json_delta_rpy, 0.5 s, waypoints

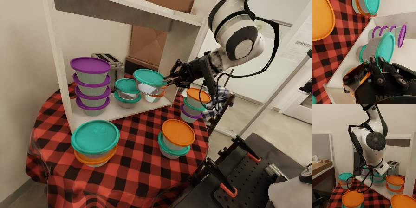R 525 21 268, 54 54 -64, 44 46 77, 14. Camera 178 415 494, 57 -61 -56, -59 -77 24

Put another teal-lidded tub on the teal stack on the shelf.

{"arm": {"position": {"x": 99.9, "y": 22.1, "z": -25.1}, "rotation": {"roll": -1.2, "pitch": 1.1, "yaw": -10.5}, "grip": 0.00}}
